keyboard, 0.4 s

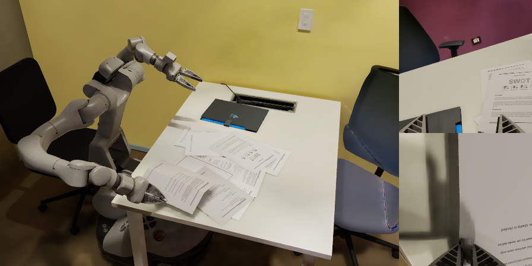R -159 1125 1167, 63 70 35, 39 -67 64, 8. L -15 923 1798, 86 38 -34, -45 26 -86, 65. Camera 1175, 0 56 83, 100 0 0

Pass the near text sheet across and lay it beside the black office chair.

R> r19 w1 e2 x8
